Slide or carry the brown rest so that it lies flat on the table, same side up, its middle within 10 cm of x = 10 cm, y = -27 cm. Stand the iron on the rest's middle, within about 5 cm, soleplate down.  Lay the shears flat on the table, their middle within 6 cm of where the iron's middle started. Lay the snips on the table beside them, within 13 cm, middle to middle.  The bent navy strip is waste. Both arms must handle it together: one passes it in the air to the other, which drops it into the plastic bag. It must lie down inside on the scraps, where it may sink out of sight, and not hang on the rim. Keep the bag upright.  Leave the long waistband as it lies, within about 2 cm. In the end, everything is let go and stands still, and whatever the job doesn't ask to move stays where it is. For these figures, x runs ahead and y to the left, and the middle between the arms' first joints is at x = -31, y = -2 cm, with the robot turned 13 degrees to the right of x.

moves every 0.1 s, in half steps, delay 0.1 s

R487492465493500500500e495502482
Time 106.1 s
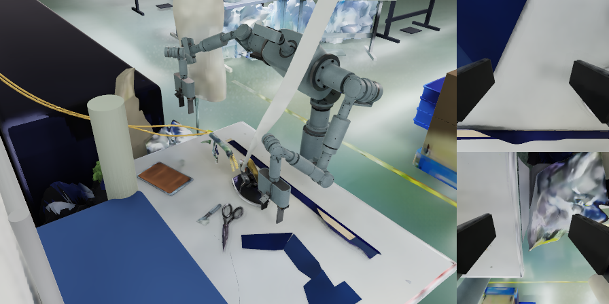C535 R441760726501600500444501583088e442718803 L540785548501600501444500583088e597762580

R459468381473500501500e482504437 L502504501
R429428285455498503500e469498381 L502504501
R419388228443496506500e465480340
R430362226444494508500e474464334
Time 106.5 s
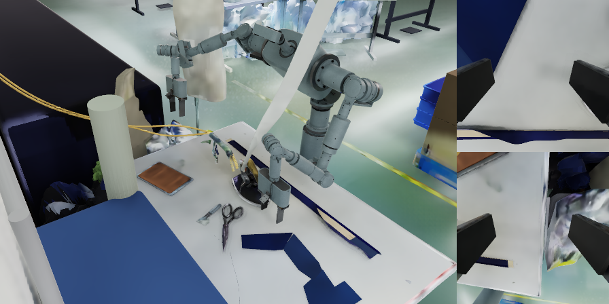C535 R430749694498597475443519580088e439717788 L540785548501600501444500583088e597762580

R454368270457494507500e484456355
R481410355473496504500e494464405
R496464445490498501500e500486464
R503496492
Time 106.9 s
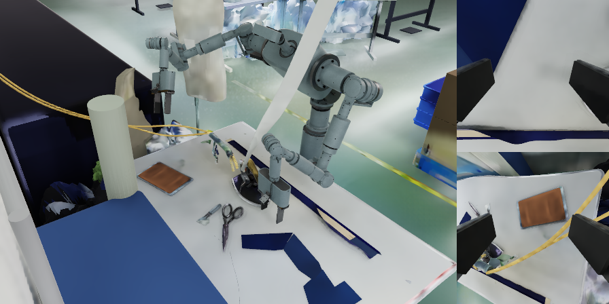C535 R421725653495586449439538570088e435710762 L540785548501600501444500583088e597762580

R501504503
R502506504
R502506504
R501504503
hold
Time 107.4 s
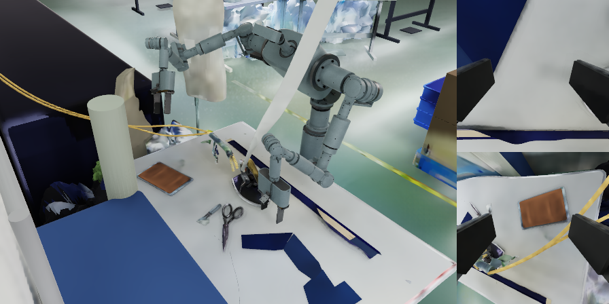C535 R421725653495586449439538570088e435710761 L540785548501600501444500583088e597762580

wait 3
R496504492e501500496
R486516471499500502500e504504483
R472534448498500503500e509510468
R463552425498500503500e514514450
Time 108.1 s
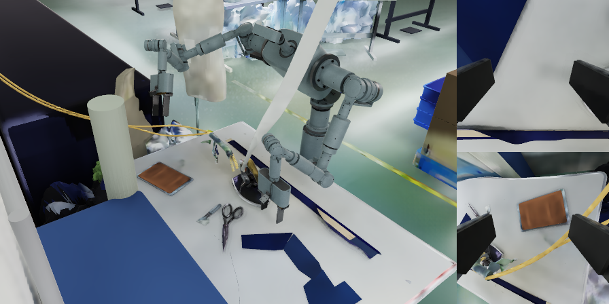C535 R418728649494586449439537570088e436710759 L540785548501600501444500583088e597762580

R457572409499500504500e520514437
R456594404503500509500e526514428
R458610405506498513500e532516423
R466622410509494516500e537516419
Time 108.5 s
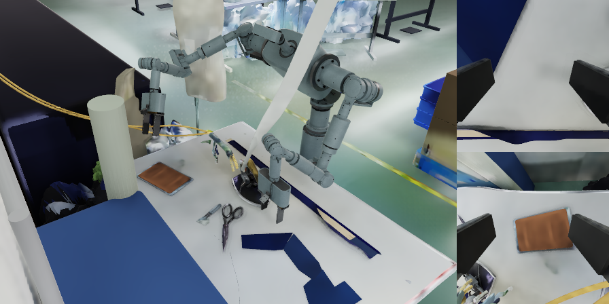C535 R408744630489585449436533570088e441713746 L540785548501600501444500583088e597762580

R473628422514492519500e542512420
R483626436514490522500e543510425
R491618448514488522500e542508434
R497606462516488520500e540504440
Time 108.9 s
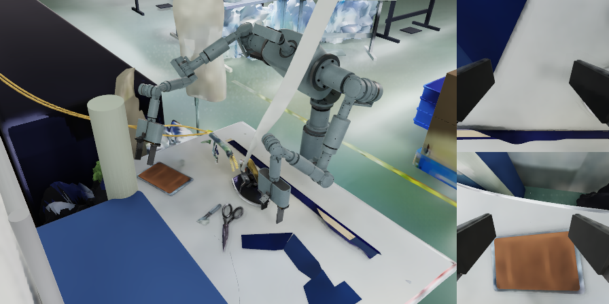C535 R401770615478587456428516568088e449715731 L540785548501600501444500583088e597762580

R502586472515488517500e536502449
R503562481512490515500e528502461
R504536491506494509500e517502478
R504514498e507500493
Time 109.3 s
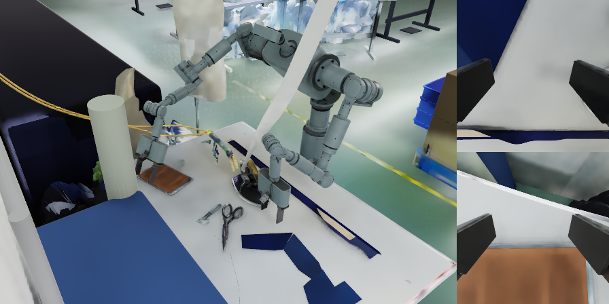C535 R401786609470588462422501563088e455716721 L540785548501600501444500583088e597762580

R501504498
hold
hold
hold
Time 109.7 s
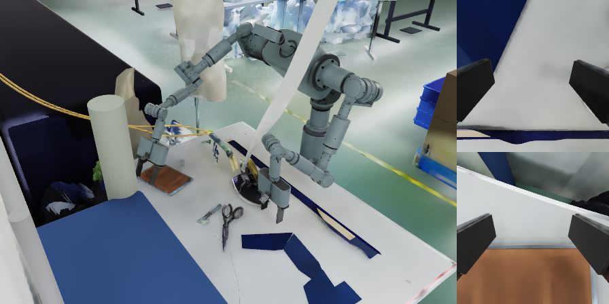C535 R401788609470588462422500562088e456716721 L540785548501600501444500583088e597762580

hold
R500512500
R502524497
R502528497
R502528497
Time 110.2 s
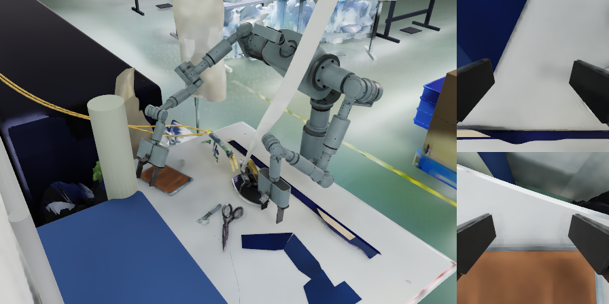C535 R401791609470588462422500562088e457717720 L540785548501600501444500583088e597762580

R501528496
R502530497
R501516498
R508504510504498498500 L500498500502498501495
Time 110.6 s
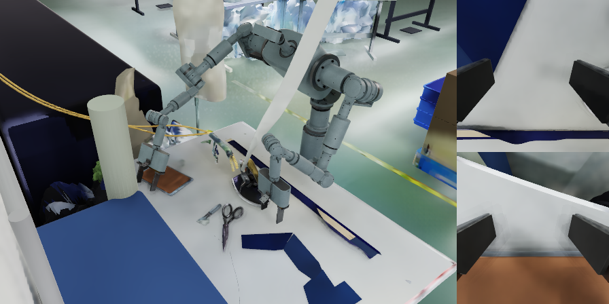C535 R401796608470588463422500562088e459718718 L540785548501600501444500583088e597762580

R517502518508496496500 L501494498503498502495
R518502519508496496500 L501492498502498504500
R516500523508496496500 L501492498
R516500523508496496500 L499494497503496502500
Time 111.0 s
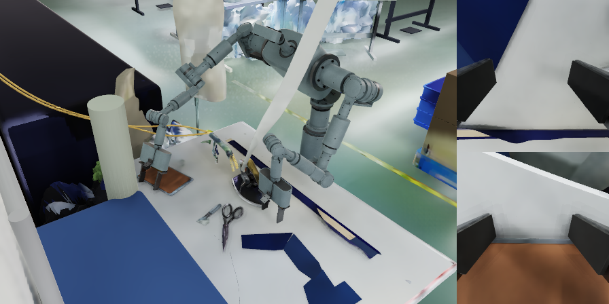C535 R405797611473590466420499560088e458718719 L541784548500600502442498582084e596762580

R516502523508496496500 L498494499503496502500
R517502521508496496500 L500492500502498504500
R517502521507496497500 L501494498502498504495
R516502523507494497500 L499494497503496502495
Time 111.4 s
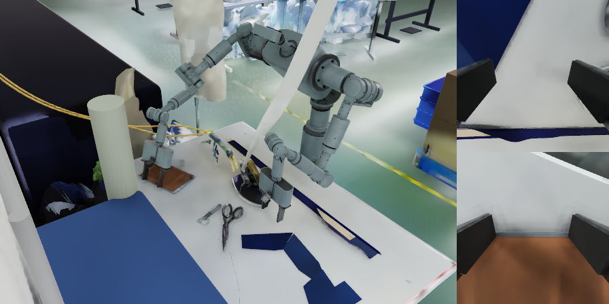C535 R408796615477592470419499558088e457718721 L541783548498600504441496581082e596762580

R518502524508494496500 L499492497503496502500
R518502524509496494500 L501492498502496504500
R518504524509496494500 L501492498502498504500
R518502524508496496500 L500492500503498502500
